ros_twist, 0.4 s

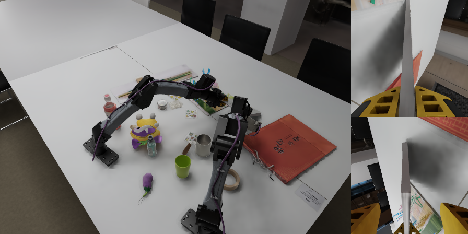R 541 -166 137, 83 7 -55, -55 9 -83, 63. L 604 -29 120, 69 -53 -50, 52 -11 84, 10. Camera -357 -445 956, 57 45 -69, 62 -78 0

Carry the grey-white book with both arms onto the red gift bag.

right_twist: {linear: {x: 0.010, y: 0.010, z: -0.010}, angular: {x: 0.01, y: 0.03, z: -0.01}}
right_gripper: {position: 0.063}
left_twist: {linear: {x: 0.003, y: -0.001, z: 0.004}, angular: {x: 0.00, y: 0.00, z: 0.00}}
left_gripper: {position: 0.000}
